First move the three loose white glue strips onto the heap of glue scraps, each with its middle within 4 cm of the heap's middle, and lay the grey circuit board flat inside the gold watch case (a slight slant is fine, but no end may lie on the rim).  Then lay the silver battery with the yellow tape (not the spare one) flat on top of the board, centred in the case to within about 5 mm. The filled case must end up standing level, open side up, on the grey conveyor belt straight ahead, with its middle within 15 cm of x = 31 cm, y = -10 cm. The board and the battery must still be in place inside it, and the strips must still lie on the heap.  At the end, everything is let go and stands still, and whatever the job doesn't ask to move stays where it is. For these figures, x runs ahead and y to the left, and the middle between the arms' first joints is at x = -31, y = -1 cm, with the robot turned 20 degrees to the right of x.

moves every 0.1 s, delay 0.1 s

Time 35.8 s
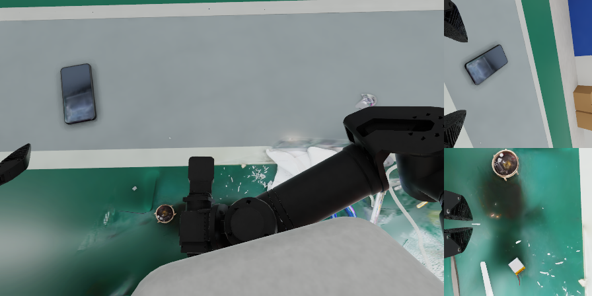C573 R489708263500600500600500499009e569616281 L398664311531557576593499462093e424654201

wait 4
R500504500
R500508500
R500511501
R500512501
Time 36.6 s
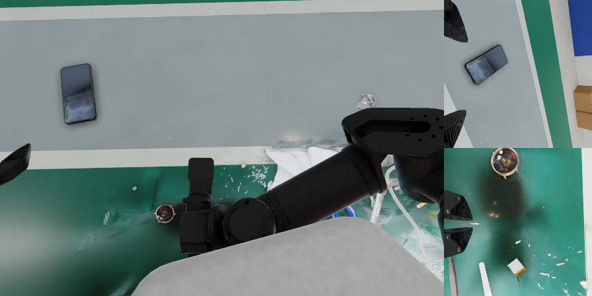C573 R489710262500600500600500500009e568616281 L398664311531557576593499462093e424654201

R500510500
R499507499
R499504500
R499503501
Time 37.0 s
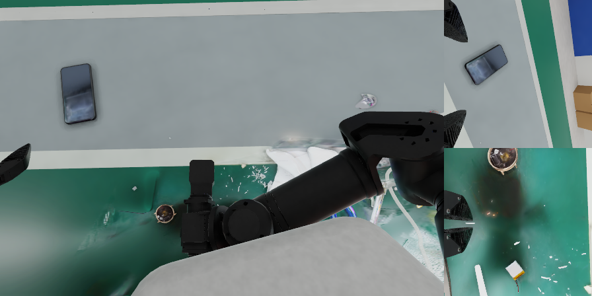C573 R490714262500600500600500500009e568618280 L398664311531557576593499462093e424654201

hold
hold
hold
hold
R500501500501500500491
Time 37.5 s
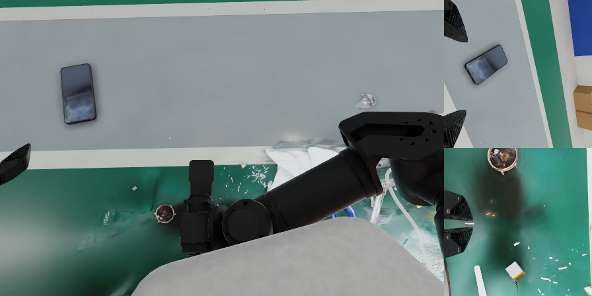C573 R490714262500600500600500500009e568618280 L398664311531557576593499462093e424654201

R500501500501500500491
hold
hold
hold
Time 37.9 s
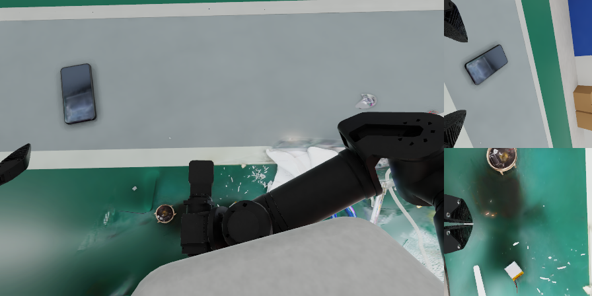C573 R489714263500600501600500500001e568618280 L398664311531557576593499462093e424654201

hold
R500494499
R500487499
R499483501
R499483503
R499489502
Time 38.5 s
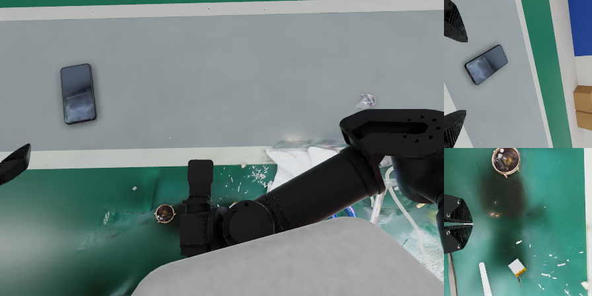C573 R490709262501600500600499500001e568616281 L398664311531557576593499462093e424654201

R499495502
R500499501
hold
R500499502
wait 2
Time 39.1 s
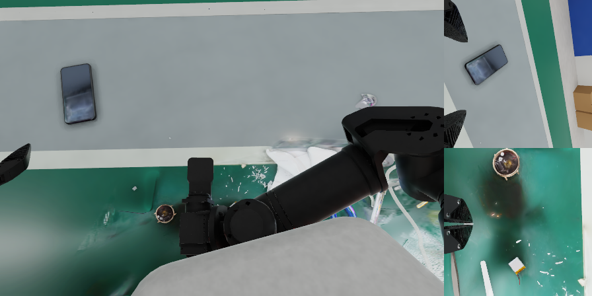C573 R490708262500600500600500500001e569615281 L398664311531557576593499462093e424654201

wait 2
R504499506500499500500
R510499511500497500500
R521498526500493500500
R530498536500490500500
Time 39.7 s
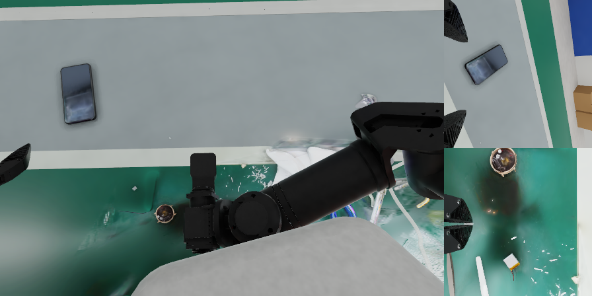C573 R492707265500600500600500505001e572613282 L398664311531557576593499462093e424654201

R539498551501491499500
R543498554501490499500
R545498557502490499500
R544498555502490499500
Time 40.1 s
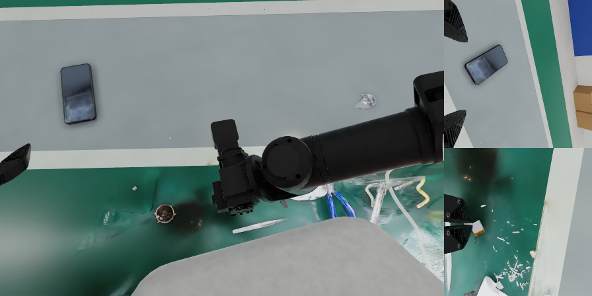C573 R507707282499600499598501522001e584602284 L398664311531557576593499462093e424654201

R536506545501490499500
R530512538501491499500
R518516520501494499500
R507516509501496499500
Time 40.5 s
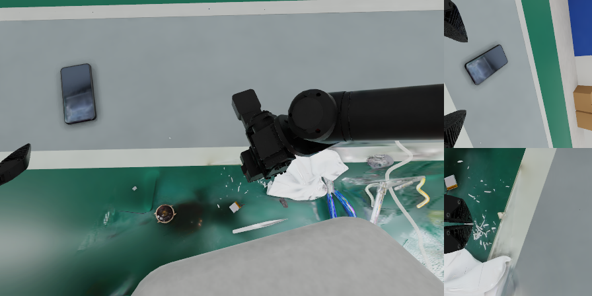C573 R520709298500600500593500536001e588596284 L398664311531557576593499462093e424654201

R501511499
R501505499
hold
hold
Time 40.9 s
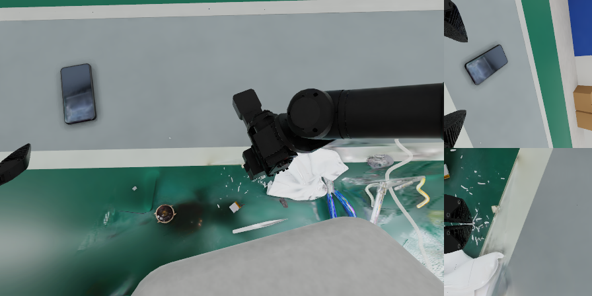C573 R521712299500600500592500539001e587597284 L398664311531557576593499462093e424654201

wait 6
R500500500500500500520
R500500500500500500520
R501491499500500500516
R502483498501500501507
R514481486505497503500
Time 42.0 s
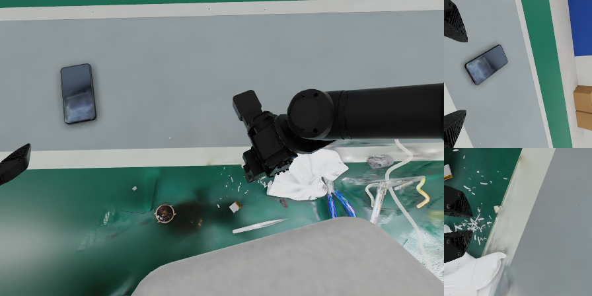C573 R522710298500600500592500539019e591596282 L398664311531557576593499462093e424654201

R527484473508494504500
R532494463509490505500
R530501464511489507500
R522504470508492506500
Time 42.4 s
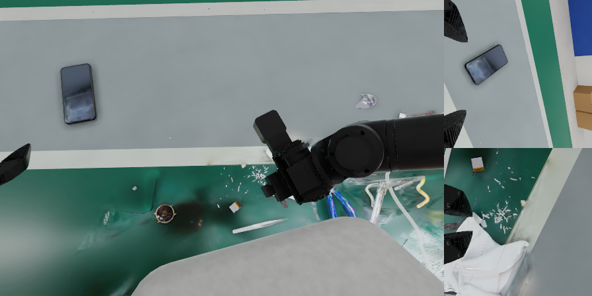C573 R532707290493599514587499549020e605593276 L398664311531557576593499462093e424654201

R514505477504495504500
R505502490502498502500
R502501495
hold
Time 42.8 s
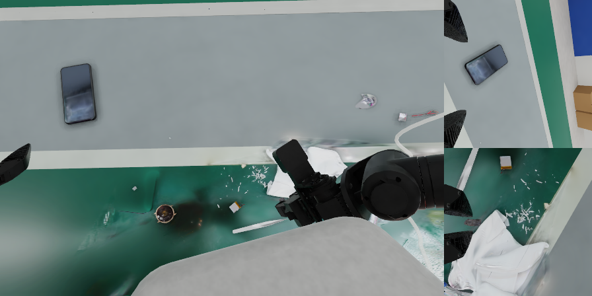C573 R537708283488597519584500554020e614595268 L398664311531557576593499462093e424654201

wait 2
R499503499
R499507499
R500510498
R500511498
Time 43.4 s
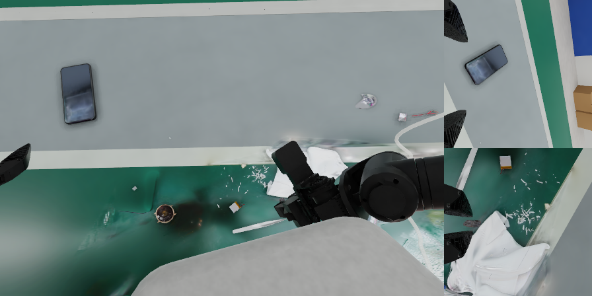C573 R537710282488597519584500554020e614596268 L398664311531557576593499462093e424654201

R500510498
R500508499
R500505500
R500503500
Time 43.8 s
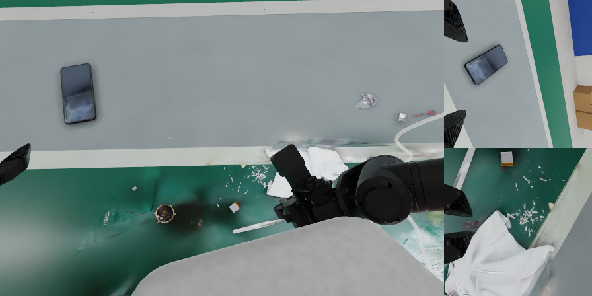C573 R537713282488597519584500554020e613598268 L398664311531557576593499462093e424654201

hold
hold
hold
hold
R500500500500500500480
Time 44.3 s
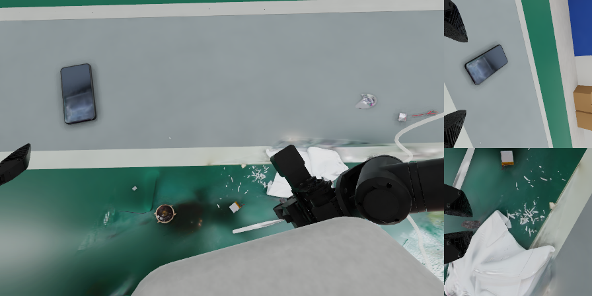C573 R537714282488597519584500554020e613598269 L398664311531557576593499462093e424654201

R500500500500500500480
R500500500500500500487
R500500500500500500490
R500500500500500500490
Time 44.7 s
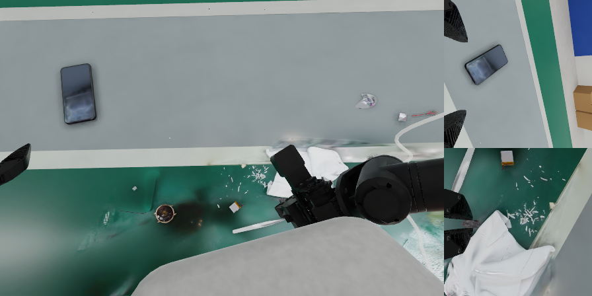C573 R537714282488597519584500554011e613598269 L398664311531557576593499462093e424654201

R500500500500500500490
R500493500
R499486500
R483479500
R466477499500501500490
R446484496500503501490
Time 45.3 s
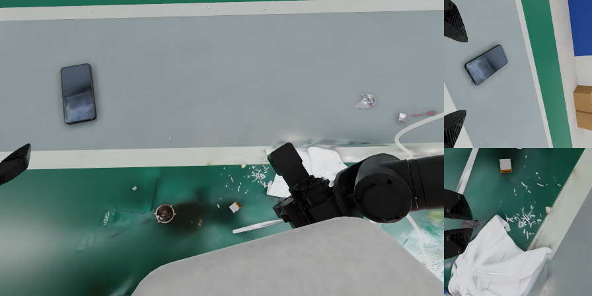C573 R533709281489598519585500553011e610597271 L398664311531557576593499462093e424654201

R437493495501504501490
R434499490500504501490
R435499490500505501490
R435499491500505500490
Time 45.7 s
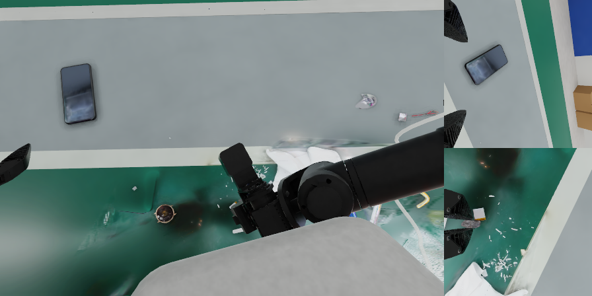C573 R508706279490597520588500547011e591604280 L398664311531557576593499462093e424654201

R435500491499505500490
R436500492499505501490
R439500493500505501490
R448500494500505500490
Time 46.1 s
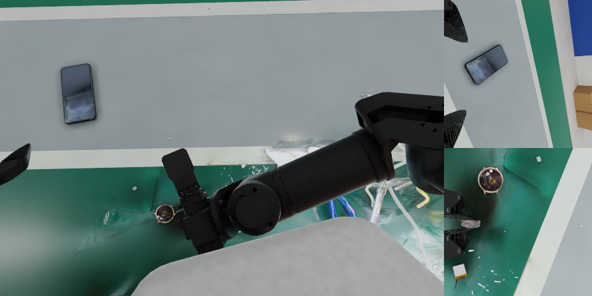C573 R479706276491597521592500539011e567614282 L398664311531557576593499462093e424654201

R457501495500505500490
R471502497500504500490e483538478
R480502495499503500490
R491501496498503500490
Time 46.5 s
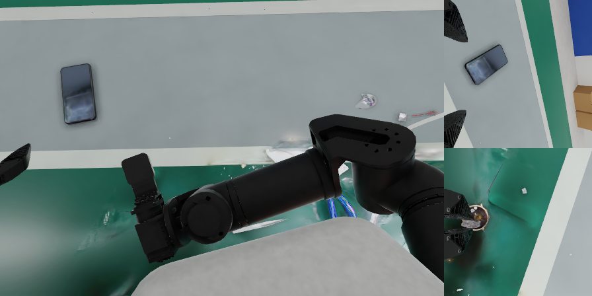C573 R467706276493597524593498536011e555623277 L398664311531557576593499462093e424654201

R496502495497503502490e500508494
Re500495504
R502499502
hold
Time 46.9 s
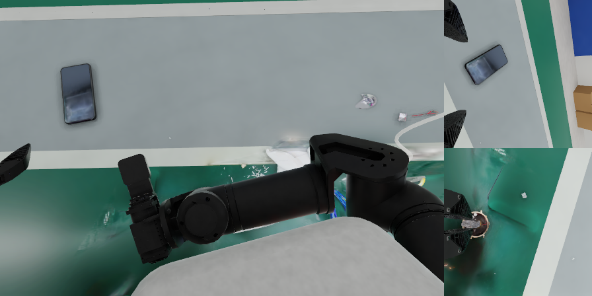C573 R465706275492597521594500534011e555630272 L398664311531557576593499462093e424654201

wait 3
R500504501
R499509502
R499512502e499515487
R498513499e499518484
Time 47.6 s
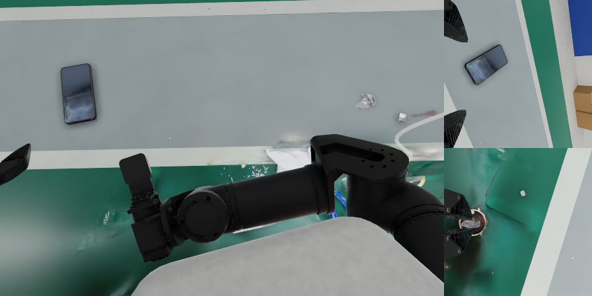C573 R465708276492597522594500534011e555631272 L398664311531557576593499462093e424654201

R499511498
R501509499
R500506500
R500505499
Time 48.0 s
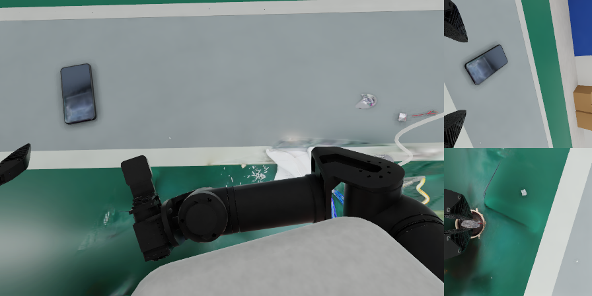C573 R465712276492597522594500534011e555635268 L398664311531557576593499462093e424654201

R500503499e499506494
R500502499e499505495
hold
hold
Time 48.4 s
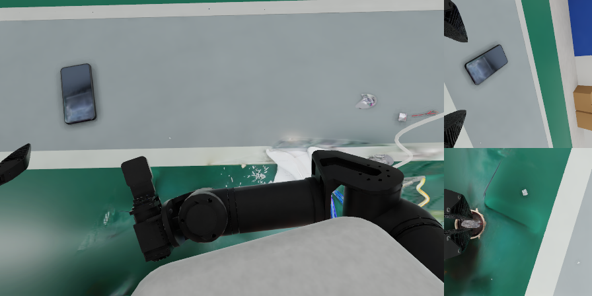C573 R465712275492597522594500534011e555636267 L398664311531557576593499462093e424654201

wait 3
R500500499500500499514
R500500499500500499506
R500491500
R503483501500501500500e503489511
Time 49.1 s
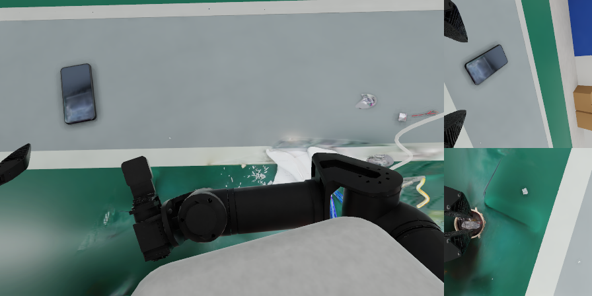C573 R465712275493597521594500534016e556637266 L398664311531557576593499462093e424654201

R516481504500509500500e514491511
R530484507501516500500
R536492504500525500500
R535496502500531500500e511476521
